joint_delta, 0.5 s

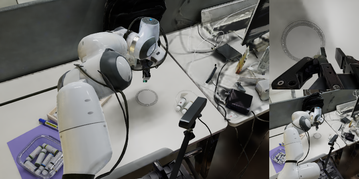R joints -10 61 -37 -75 42 122 53, 596 -438 95, 3 3 -100, 94 -35 2, 20. Camera -171 6 1002, 59 -30 -75, -44 -90 0

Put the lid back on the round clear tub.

R497515495520485496513501
